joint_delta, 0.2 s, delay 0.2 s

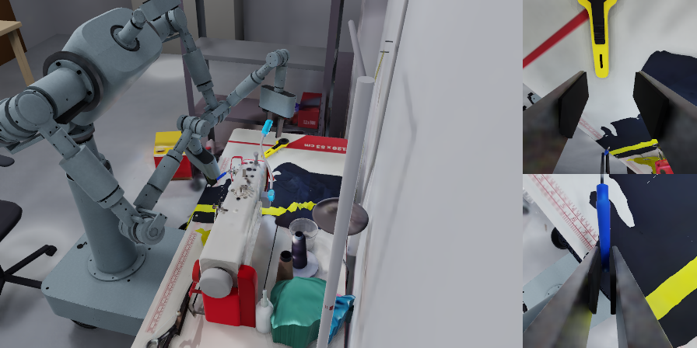R joints -15 94 25 -104 26 98 19, 265 67 52, 11 31 -95, 83 -55 -8, 8. L joints -157 -96 99 -115 -9 139 -82, 426 358 117, -8 -13 -99, 90 -44 -1, 47. Camera 737 -1015 955, -20 78 -60, 97 25 0

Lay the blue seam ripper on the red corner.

R526567504636467343426492 L511460610468575513441491
